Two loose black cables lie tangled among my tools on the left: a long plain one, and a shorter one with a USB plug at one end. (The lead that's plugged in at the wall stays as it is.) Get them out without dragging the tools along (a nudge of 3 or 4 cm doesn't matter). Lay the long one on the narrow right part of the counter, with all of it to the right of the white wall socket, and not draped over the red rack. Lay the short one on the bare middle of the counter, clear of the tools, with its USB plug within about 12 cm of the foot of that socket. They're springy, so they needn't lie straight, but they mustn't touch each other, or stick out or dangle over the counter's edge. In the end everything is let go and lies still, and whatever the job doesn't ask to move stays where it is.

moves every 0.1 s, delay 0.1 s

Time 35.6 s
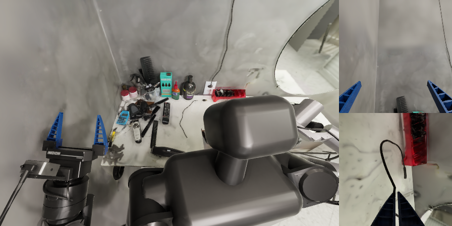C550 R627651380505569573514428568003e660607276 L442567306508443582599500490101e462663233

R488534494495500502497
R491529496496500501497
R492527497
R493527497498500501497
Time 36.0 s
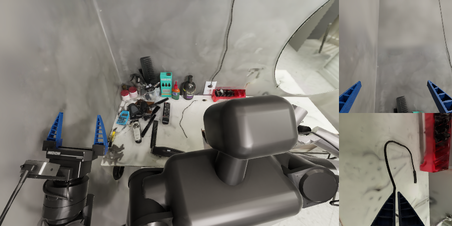C550 R623663379504572569516431571003e661607279 L442567306508443582599500490101e462663233

R493524496497500501497
R495519498497501501497
R497509500
R498502500
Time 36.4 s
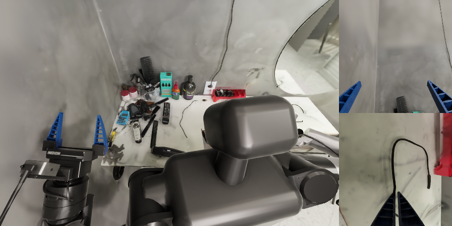C550 R622671377503575566517434573003e661607282 L442567306508443582599500490101e462663233

hold
hold
hold
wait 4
R500500500500500500521
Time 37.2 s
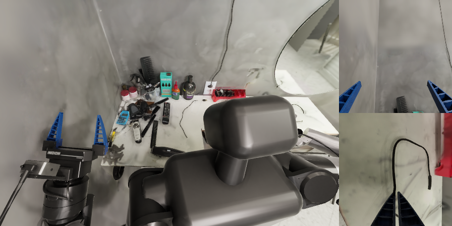C550 R621671377503575567517434573003e661607283 L442567306508443582599500490101e462663233

R500500500500500500521
R500500500500500500516
hold
hold
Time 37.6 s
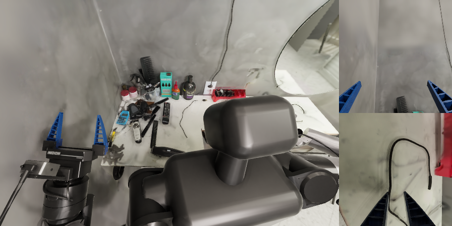C550 R621671377503575567517434573023e661606282 L442567306508443582599500490101e462663233

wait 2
R500492493496499500506
R500484485492499500506
R508469490493499498515
R514461496493498497512
